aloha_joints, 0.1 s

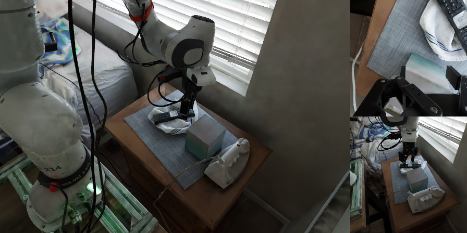R joints 6 13 -14 -142 -1 145 62, 423 -75 171, -18 -4 -98, 92 35 -18, 69. Camera -24 -414 792, 49 44 -76, 67 -75 0
[0.103, 0.233, -0.246, -2.474, -0.013, 2.529, 1.086, 0.80]

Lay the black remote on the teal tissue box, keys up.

[0.107, 0.264, -0.167, -2.494, 0.004, 2.646, 0.917, 0.85]
